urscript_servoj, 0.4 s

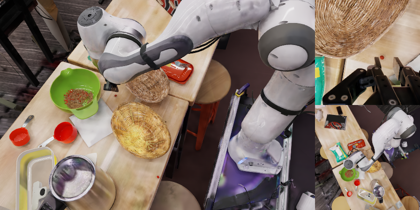R joints -27 2 30 -120 -6 121 -4, 545 14 78, -2 -9 -100, -18 98 -8, 27. Camera 215 482 848, 17 -49 -86, -95 -33 -1
servoj([-0.4646, 0.0384, 0.5260, -2.0996, -0.1108, 2.1199, -0.0647])
rq_move(179)

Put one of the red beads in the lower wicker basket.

servoj([-0.4818, 0.0721, 0.5156, -2.1052, -0.0480, 2.1824, -0.2628])
rq_move(181)
